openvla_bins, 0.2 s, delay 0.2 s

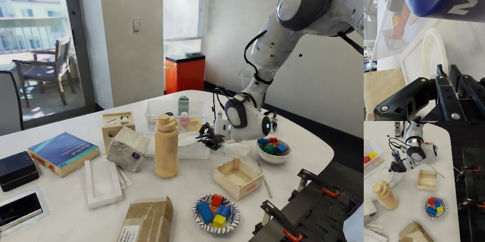R 78 81 1073, -64 18 75, 42 89 15, 13. Camera 639, 2 -88 -47

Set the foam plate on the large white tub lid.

128 128 128 128 128 128 75
